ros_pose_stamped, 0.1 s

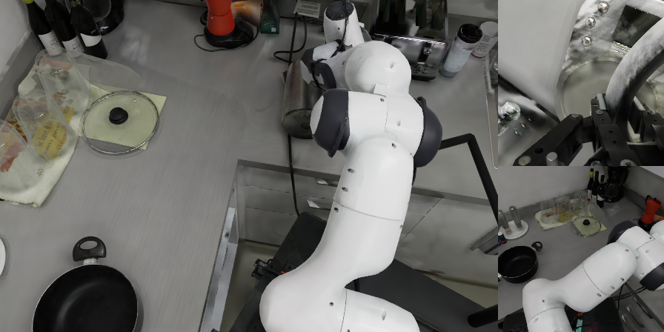R 735 260 100, 26 -15 -96, -75 60 -29, 25. Camera -174 62 1142, 42 25 -87, 52 -85 0
pose: {position: {x: 0.7354, y: 0.2596, z: 0.1000}, orientation: {x: -0.432, y: 0.889, z: -0.123, w: 0.084}}
gripper: {position: 0.0247}

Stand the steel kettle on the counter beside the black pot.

pose: {position: {x: 0.7256, y: 0.2693, z: 0.1393}, orientation: {x: -0.435, y: 0.870, z: -0.197, w: 0.119}}
gripper: {position: 0.0004}
